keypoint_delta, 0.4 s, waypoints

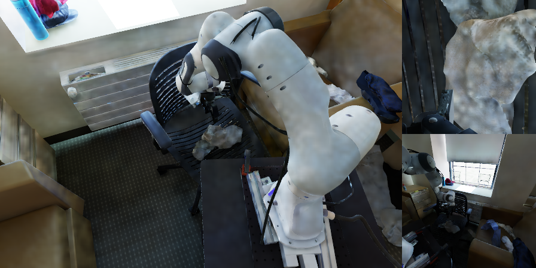R 48 1018 748, 18 94 -30, -41 34 85, 88. Camera 1147, 0 84 54, 100 0 0

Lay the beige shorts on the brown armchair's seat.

R493504508494499493494502502
